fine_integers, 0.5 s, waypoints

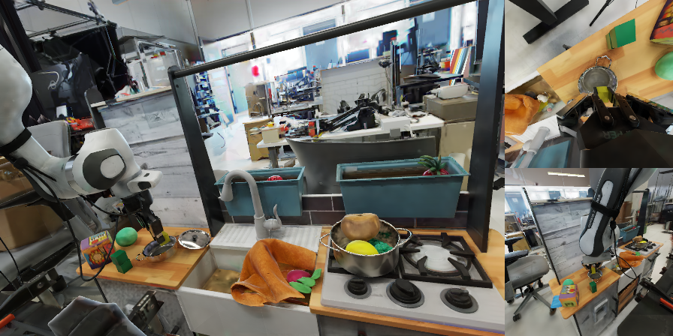R 635 178 165, 10 -4 -99, 40 91 0, 29. Camera 188 -407 537, 85 42 -31, 38 -90 -20
63518,17762,16464,6266,29700,-299,2929

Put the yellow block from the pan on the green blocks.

57580,21106,23343,4021,30219,-256,45
